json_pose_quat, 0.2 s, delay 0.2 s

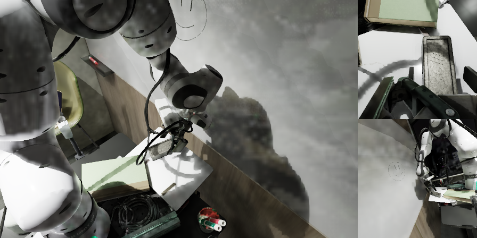R 371 56 97, -40 25 -88, 39 92 8, 77. Camera 31 -362 757, 50 51 -70, 71 -70 0
{"arm": {"position": [0.371, 0.056, 0.097], "rotation": [0.227, -0.183, -0.953, -0.085], "gripper": 0.077}}

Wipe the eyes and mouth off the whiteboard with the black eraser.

{"arm": {"position": [0.381, 0.056, 0.083], "rotation": [0.226, -0.182, -0.952, -0.092], "gripper": 0.078}}
